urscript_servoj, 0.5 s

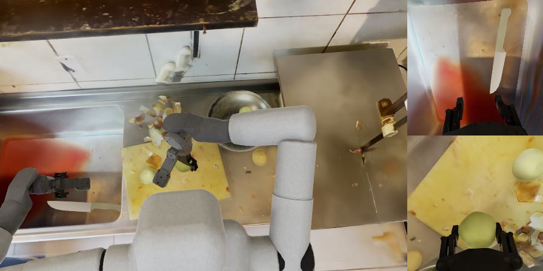R joints 113 8 -122 -97 35 15 59, 322 18 396, -7 1 -100, 55 84 -3, 60. L joints -75 98 107 -106 2 10 -48, 299 478 283, 20 0 -98, -98 0 -20, 55. Camera 12 -29 1476, 36 -2 -93, -6 -100 0
servoj([1.9721, 0.1410, -2.1375, -1.6928, 0.6041, 0.2621, 1.0240]) # right
rq_move(43) # right
servoj([-1.3118, 1.7042, 1.8629, -1.8547, 0.0325, 0.1687, -0.8292]) # left
rq_move(62) # left

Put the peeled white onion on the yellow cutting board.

servoj([1.9007, 0.0180, -2.0138, -1.7152, 0.6624, 0.5108, 0.9630]) # right
rq_move(185) # right
rq_move(60) # left
